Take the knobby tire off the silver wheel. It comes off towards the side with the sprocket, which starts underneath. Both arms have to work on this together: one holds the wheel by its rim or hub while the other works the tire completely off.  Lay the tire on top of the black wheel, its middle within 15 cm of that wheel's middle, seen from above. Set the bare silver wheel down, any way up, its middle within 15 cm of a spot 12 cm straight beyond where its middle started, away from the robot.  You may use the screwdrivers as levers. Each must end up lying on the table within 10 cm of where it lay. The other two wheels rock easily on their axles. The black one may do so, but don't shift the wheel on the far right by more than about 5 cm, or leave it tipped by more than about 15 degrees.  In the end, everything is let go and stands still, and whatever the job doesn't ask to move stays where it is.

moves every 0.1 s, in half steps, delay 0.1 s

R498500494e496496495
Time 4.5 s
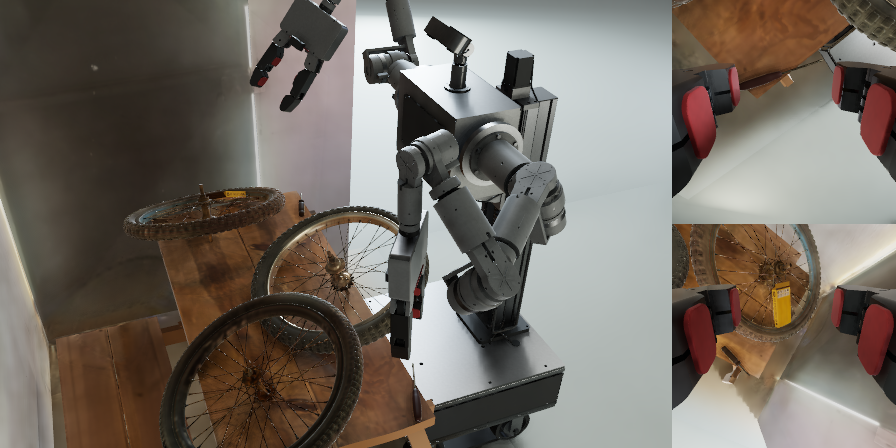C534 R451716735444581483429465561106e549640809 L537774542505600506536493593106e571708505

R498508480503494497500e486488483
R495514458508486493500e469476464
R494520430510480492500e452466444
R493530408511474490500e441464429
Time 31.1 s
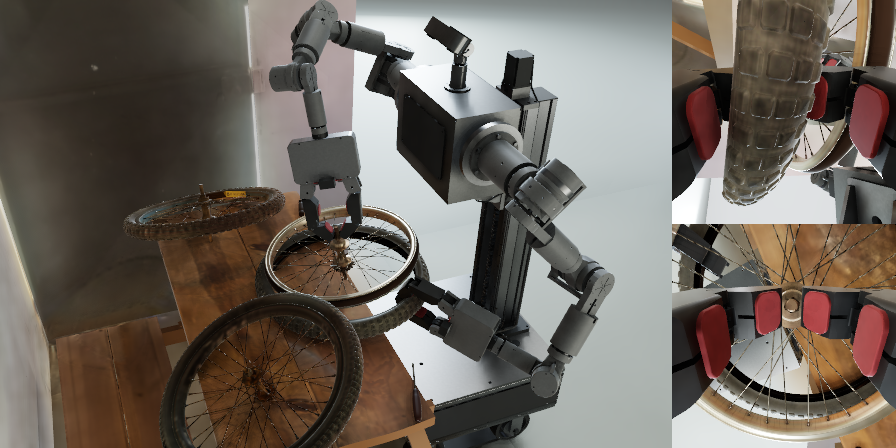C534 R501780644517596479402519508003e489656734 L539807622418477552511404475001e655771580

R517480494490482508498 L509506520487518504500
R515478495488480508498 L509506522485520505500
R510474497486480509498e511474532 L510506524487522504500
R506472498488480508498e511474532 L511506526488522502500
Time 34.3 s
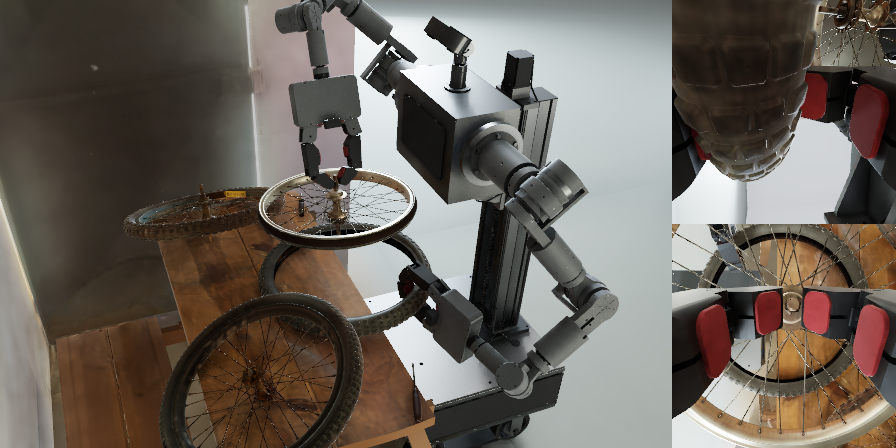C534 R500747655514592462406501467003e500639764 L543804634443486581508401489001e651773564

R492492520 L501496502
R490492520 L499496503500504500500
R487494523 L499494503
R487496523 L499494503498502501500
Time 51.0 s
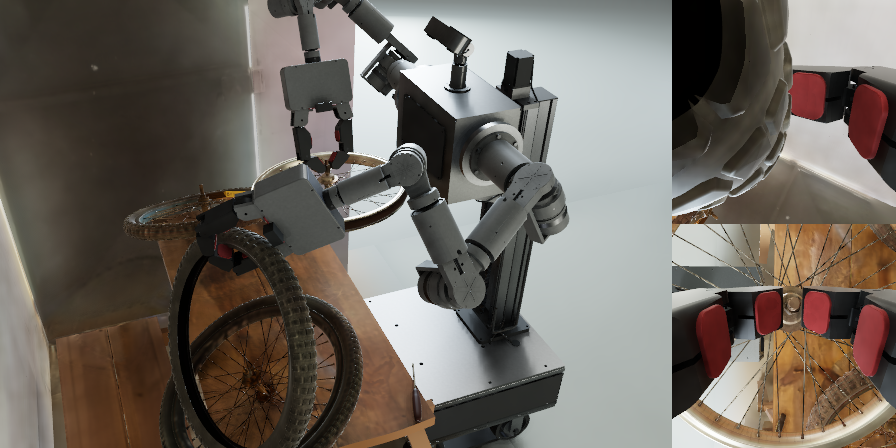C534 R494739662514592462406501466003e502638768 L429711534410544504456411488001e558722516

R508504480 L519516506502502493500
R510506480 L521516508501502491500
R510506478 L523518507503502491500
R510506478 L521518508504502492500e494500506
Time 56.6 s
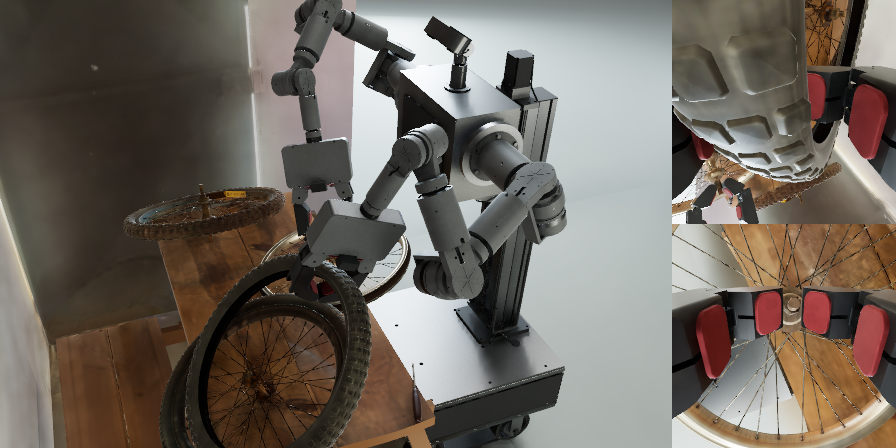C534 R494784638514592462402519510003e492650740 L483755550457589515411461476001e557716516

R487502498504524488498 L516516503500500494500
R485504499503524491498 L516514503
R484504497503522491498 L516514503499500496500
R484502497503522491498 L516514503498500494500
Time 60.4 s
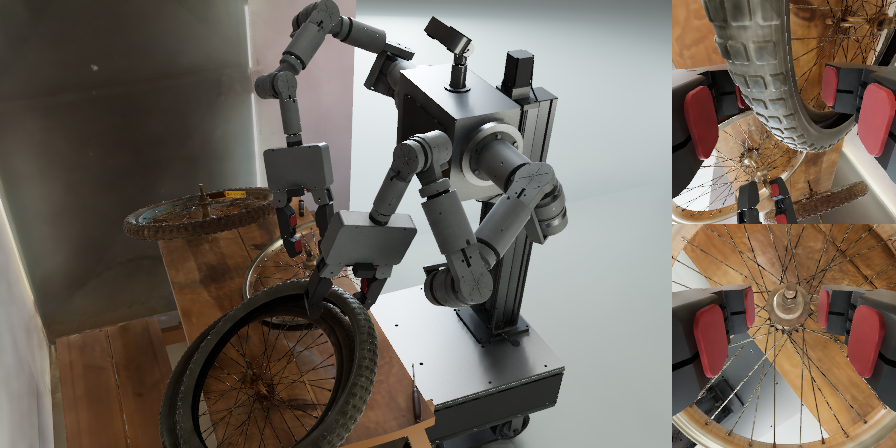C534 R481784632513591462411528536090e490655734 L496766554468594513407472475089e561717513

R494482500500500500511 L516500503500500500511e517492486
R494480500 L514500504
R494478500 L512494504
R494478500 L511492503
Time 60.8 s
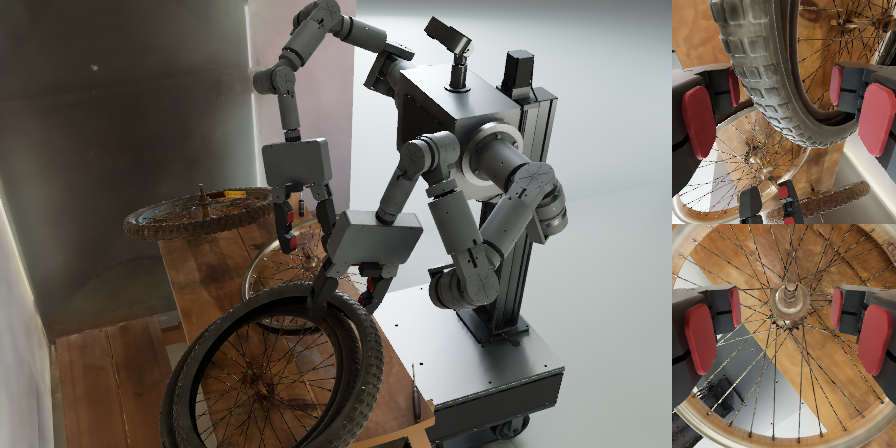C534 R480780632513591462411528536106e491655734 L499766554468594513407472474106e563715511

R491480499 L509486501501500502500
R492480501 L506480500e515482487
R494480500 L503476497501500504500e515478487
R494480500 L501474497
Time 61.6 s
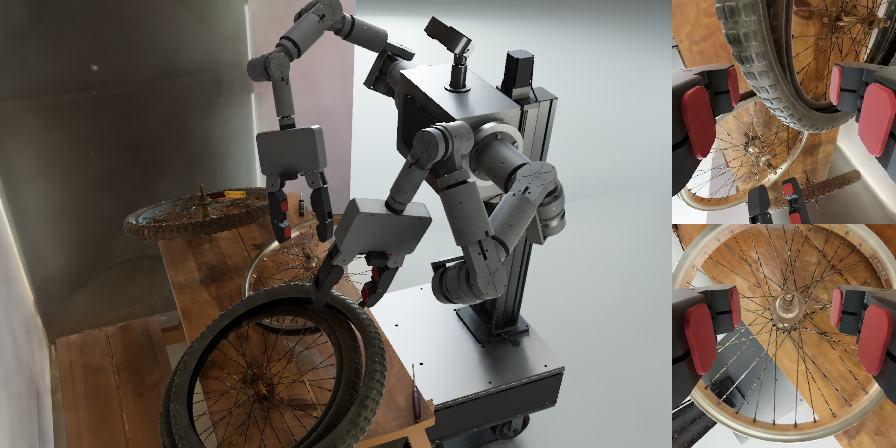C534 R477771632513591461411528536106e492653735 L501757553464592514409469474106e566709509

R494480500 L501474491501502504500e517480488
R494478502 L501474491e519480487
R492476502 L501476489501500502500
R492476501 L502474487501500504500
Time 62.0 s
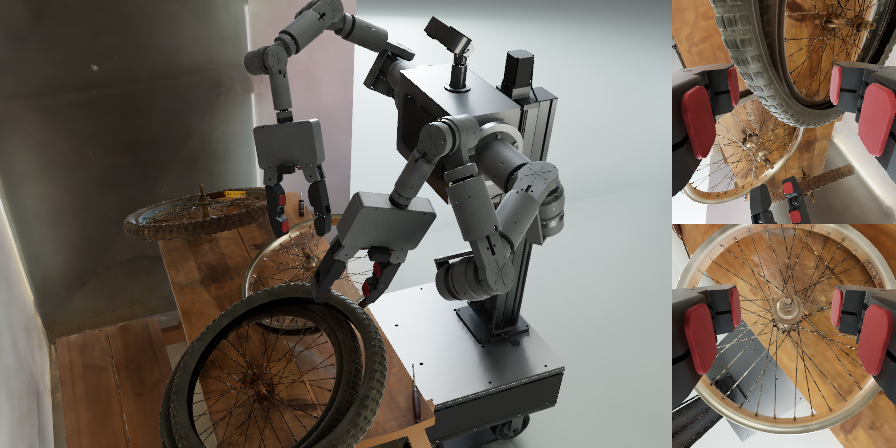C534 R475766632513591461411528536106e493653735 L501751551463592514409467474106e569706507

R496486501 L502484493
L501496497
hold
hold
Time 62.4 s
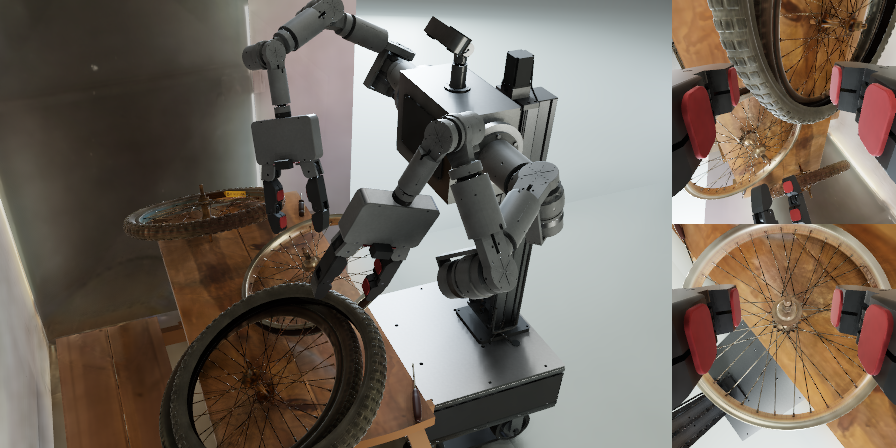C534 R474763632513591461411528536106e493652734 L501748550461591515410466474106e570704506

hold
hold
hold
hold
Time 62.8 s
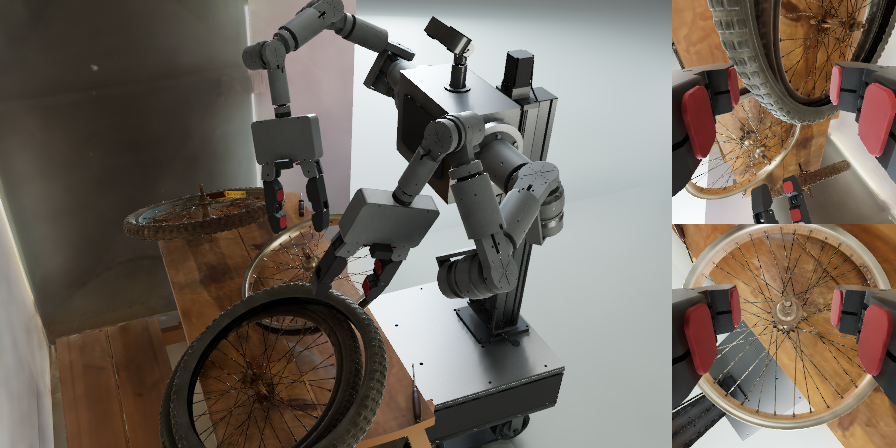C534 R474763632513591461411528536106e493652734 L501748550461591515410466474106e570704506

hold
hold
hold
hold
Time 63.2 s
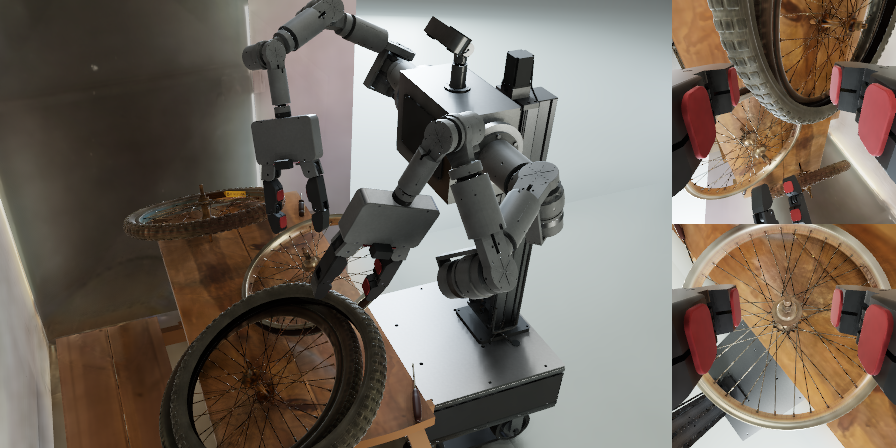C534 R474763632513591461411528536106e493652734 L501748550461591515410466474106e570704506

hold
hold
hold
hold
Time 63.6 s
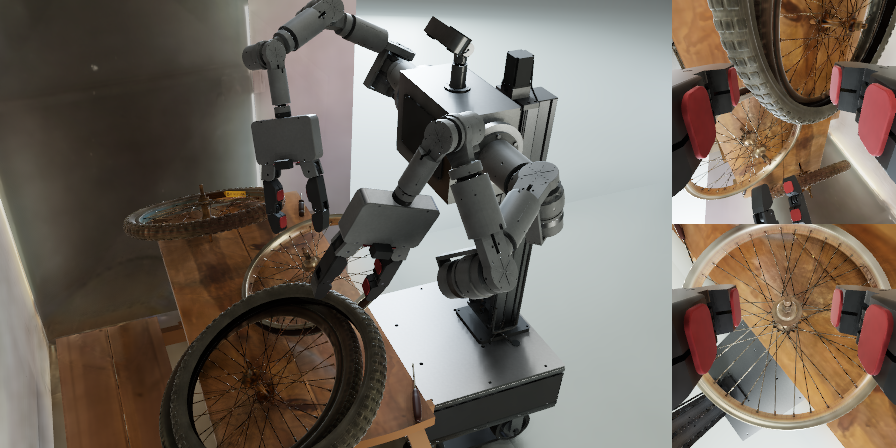C534 R474763632513591461411528536106e493652734 L501748550461591515410466474106e570704506

done
